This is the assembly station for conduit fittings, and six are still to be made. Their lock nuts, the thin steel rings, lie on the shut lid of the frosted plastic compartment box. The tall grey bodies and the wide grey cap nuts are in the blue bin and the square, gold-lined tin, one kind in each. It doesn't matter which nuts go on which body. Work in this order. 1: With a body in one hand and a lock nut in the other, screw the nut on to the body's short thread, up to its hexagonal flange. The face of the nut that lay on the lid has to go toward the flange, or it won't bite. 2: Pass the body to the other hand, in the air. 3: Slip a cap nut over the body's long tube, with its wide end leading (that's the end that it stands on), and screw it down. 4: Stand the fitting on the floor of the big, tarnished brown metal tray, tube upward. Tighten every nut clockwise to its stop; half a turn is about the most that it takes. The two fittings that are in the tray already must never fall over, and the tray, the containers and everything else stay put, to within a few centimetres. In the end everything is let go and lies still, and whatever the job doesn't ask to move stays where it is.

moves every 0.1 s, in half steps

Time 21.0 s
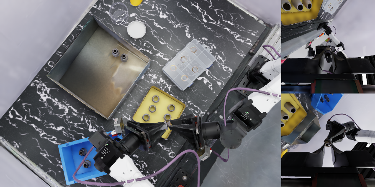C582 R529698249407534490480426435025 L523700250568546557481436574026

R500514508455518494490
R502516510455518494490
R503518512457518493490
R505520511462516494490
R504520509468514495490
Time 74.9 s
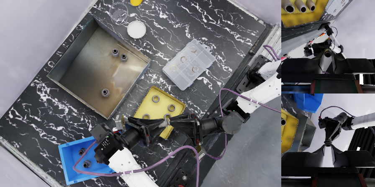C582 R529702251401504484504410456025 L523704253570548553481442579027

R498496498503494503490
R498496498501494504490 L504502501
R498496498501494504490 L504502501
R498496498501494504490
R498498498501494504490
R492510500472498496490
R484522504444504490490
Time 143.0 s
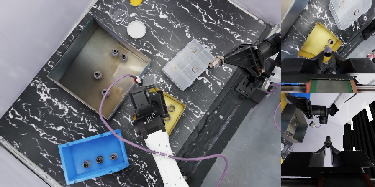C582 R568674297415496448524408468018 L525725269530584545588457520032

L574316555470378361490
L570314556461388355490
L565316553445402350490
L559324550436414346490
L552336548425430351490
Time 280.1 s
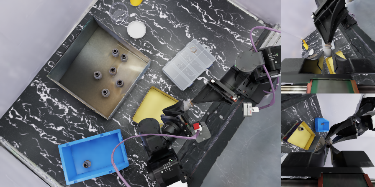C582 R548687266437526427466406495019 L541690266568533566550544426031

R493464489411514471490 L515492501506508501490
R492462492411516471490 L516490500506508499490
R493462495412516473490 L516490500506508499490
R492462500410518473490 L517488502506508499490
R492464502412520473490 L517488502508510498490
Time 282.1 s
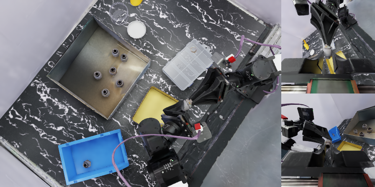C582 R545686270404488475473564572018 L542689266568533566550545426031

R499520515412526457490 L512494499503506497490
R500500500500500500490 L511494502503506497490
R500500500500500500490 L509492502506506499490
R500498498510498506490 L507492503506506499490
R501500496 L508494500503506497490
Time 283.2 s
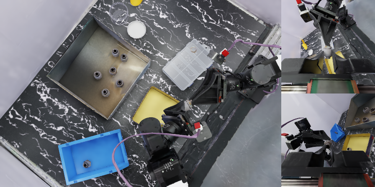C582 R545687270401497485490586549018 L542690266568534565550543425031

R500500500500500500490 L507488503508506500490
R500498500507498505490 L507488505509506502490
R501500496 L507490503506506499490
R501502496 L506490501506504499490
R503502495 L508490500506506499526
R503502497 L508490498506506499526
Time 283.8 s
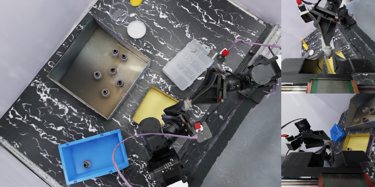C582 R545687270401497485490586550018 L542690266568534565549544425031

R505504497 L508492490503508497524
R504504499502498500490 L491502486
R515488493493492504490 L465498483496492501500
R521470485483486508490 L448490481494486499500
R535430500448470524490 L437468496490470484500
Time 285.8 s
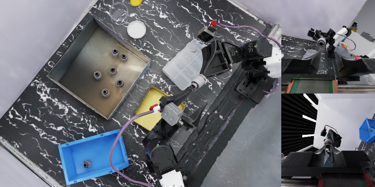C582 R549669287413460473462592486018 L548669272566484574566465433055

R502510500 L468480548499472488500
R500508500 L458482540500470490500
L453488535500468490500
L452490533500468490500
L452490533500470490500
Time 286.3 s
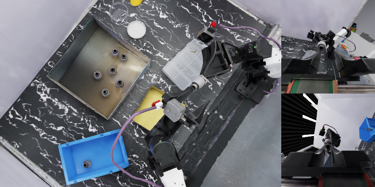C582 R549669287413460472463592485018 L549668273565483574566465434055

L454490531500470490500
L457490528500472492500
L463490525500476492500
L470492519501482494500
L474492514501486496500
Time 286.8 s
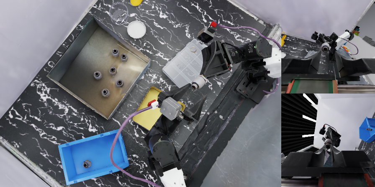C582 R549669287413460472463592485018 L546667276559482579570462439055

L482496510502490498500
L491496504502494498500
hold
hold
hold
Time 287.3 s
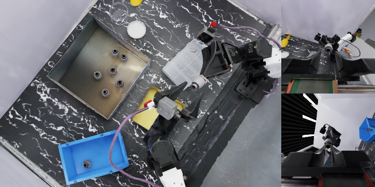C582 R549669287413460472463592485018 L543667278555481582572462443055

L503500497
L503500497
L503500497
L503500497
L503500497
L503502497
L503502497
L503502497
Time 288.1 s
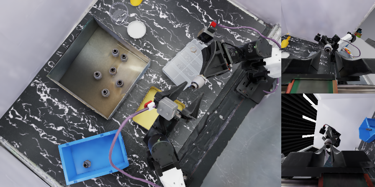C582 R549670287412461473463592485018 L543666278555480581572463442055

L502504498
L502504498
L503504505498500500494
L505504513498498500494
L510504518
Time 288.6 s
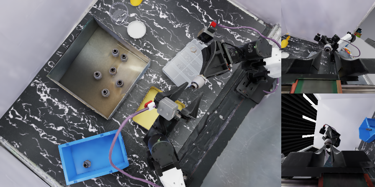C582 R549670287412461473463592485018 L544667278555480581572462442050

L514504524
L514500526
L516496523500500502500
L508492519
L505492513
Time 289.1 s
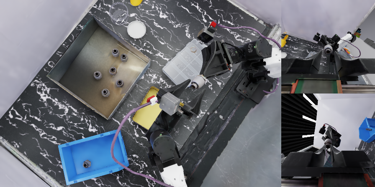C582 R549670287412461473463592485018 L546668280556481581571461442050

L502492510
L502492510
L502492510
L502492510
L502492508
L501498506
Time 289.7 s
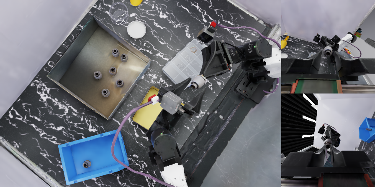C582 R549670287412461473463592485018 L546667281556481581572463441050

hold
hold
hold
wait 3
L502494500
L502490502
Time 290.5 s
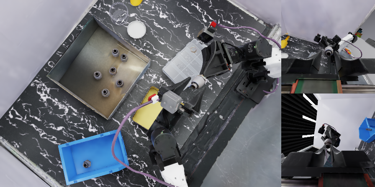C582 R549670287412461473463592485018 L546667281555481581572462442050

L502490502
L502494502
hold
hold
L500502500500500498460
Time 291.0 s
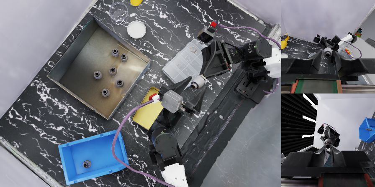C582 R549670287412461473463592485018 L546666282555481581572463442045

L498502500500498498460
L500500500500500500461
L500502500500500500470
L500502498500500500470
L500502498500500500470
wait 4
R510502500500496500520 L499500496498502498490
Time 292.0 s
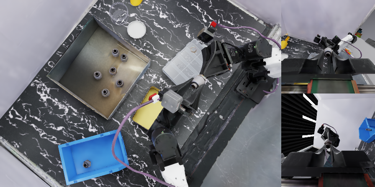C582 R549670287412460473463592485018 L546666282555481581572463442031

R518504500500494500520 L501500494
R523524511503496495518 L487502489493500495490
R524548525506500488500 L476502485488498494490
R496592544524518472520 L437532502467478483490
R469624554543532455520 L400558519449458473490
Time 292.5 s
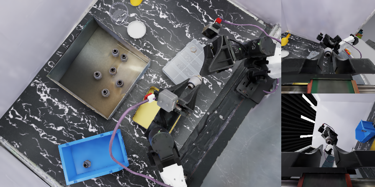C582 R552674292410464476465593493048 L542669282551485585573456448031

R456640557563538443515 L370582532435440466490
R455654562575538432500 L353594538428428463490
R466648567583532425500 L342602534425422468490
R480638572589526422500 L336614529422420471490
R500636574593516415500 L336622517419420478490
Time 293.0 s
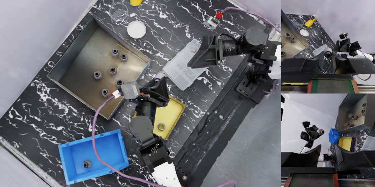C582 R546694303401506489501592538056 L516685289511519598574432504031

R519636574594508409500 L339620504418420484490
R539634573592492401500 L342614491420424492490
R556632573589482396500 L344610480420426500490
R572626572585466388500 L345606470421432506490
R587616568578454384500 L348602463420436510490
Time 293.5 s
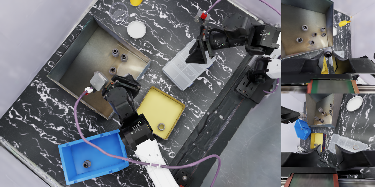C582 R549711315419558501536549580056 L489706292474561575556446563031

R597598564569438382500 L353596458422440516490
R603584563561426381500 L356590455422444520490
R604576560545416381500 L362586454427448523490
R603570556532410380500 L364582453432452526490
R581566551517416394500 L373578465444460525490
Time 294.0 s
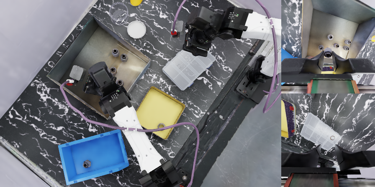C582 R558725327471596502511501599056 L464724292449579534536484592031

R562562547508424408500 L382574478457466526490
R537562528501454442500 L417576488477478517490
R518562514500480471500 L450578495492488512490
R518546500497494486500 L476568487497494505490
R525540494497500486500 L488564482496496501490
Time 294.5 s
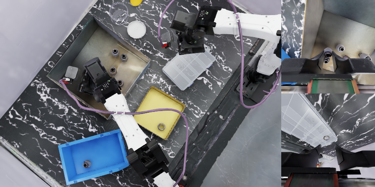C582 R561736332496600501489499599056 L455740291442580517528499596031

R527532492495500487500 L486540485
R525524492495500487500 L485522487
R523520493495500487500 L483512489
R521516493495500489500 L483510489
R521516493495500489500 L485510487
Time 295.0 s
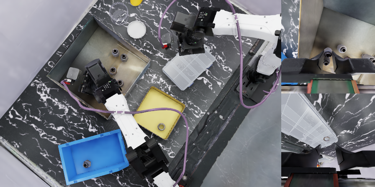C582 R561737332497600501488499599056 L455743291442580517528499596031

R523516493495500489500 L485510487
R521514493497500488500 L487510487
R517508494498502490500 L491510490
R512502497499502494500 L497506495
R508498498
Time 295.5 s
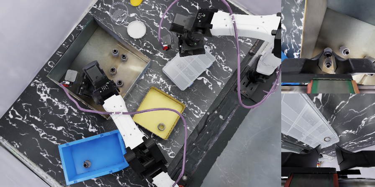C582 R563739332500600499488501599056 L453745289441580515526501597031

R506498499
R504498499
hold
hold
hold
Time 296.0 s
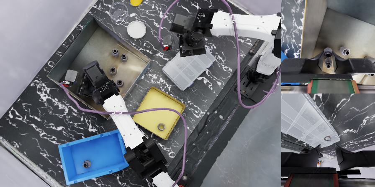C582 R564739331502600499488501599056 L453745288441579515526501597031

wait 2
R485490495500506500500
R472480492500512500500
R472490494500510500500
R473500498501506504500
R485504499
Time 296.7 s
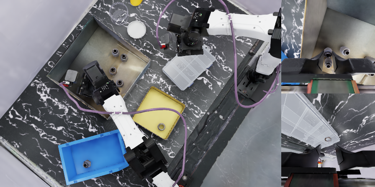C582 R562739331503600499493501600056 L453745288441579515526501597031

R487504499
R488502501
R488502501
R488502501
R488502501
R490502500
R490500500
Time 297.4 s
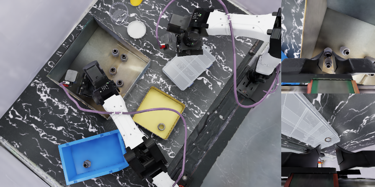C582 R562739331503600499493501600056 L453745288441579515526501597031

R490498500
R494498499
R496498499
R496498501
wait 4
L498506502500500502490
L495514507503500503490
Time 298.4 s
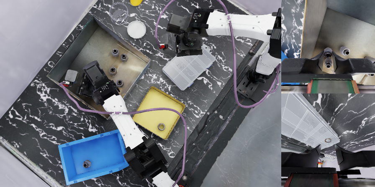C582 R561739331502600499493501600056 L453745289441579515526501597031

L497524505
L496534501
L501540496498500498490
L503536493
L503530495
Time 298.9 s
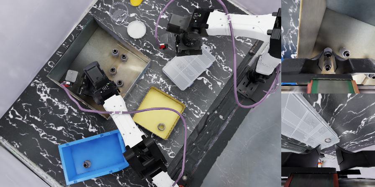C582 R561739331502600499493501600056 L452747289440578517526499597031

L505528493496502499490
L508528488493502495521
L511528483490500494521
L521504475488500492520
L532478468486500491500
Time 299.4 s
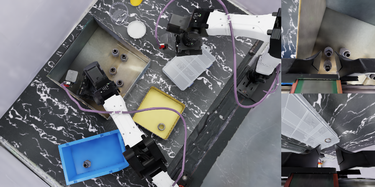C582 R561739331502600499493501600056 L453748289441579516526501597050

L539444464486496493500
L539406464490492494500
L521376430496468499492
L504358392500446502492
L485364343499424506494
